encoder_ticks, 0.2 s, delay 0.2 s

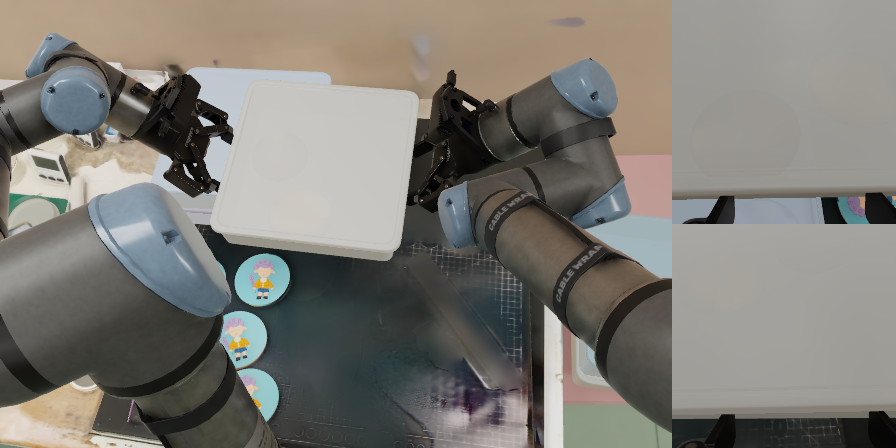R joints -71 -108 -112 -29 128 -57, 560 -18 177, 8 68 -73, 99 -11 0, 87. L joints -60 -112 -91 -96 56 135, 572 252 178, -7 -68 -73, -99 12 -1, 87. Camera 13 -7 987, 49 10 -86, 6 -99 -8
1243,823,778,1723,3507,1400,87,1364,779,1011,953,2688,3588,87

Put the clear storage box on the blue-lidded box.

1265,783,833,1723,3506,1421,88,1377,740,1068,929,2692,3596,87
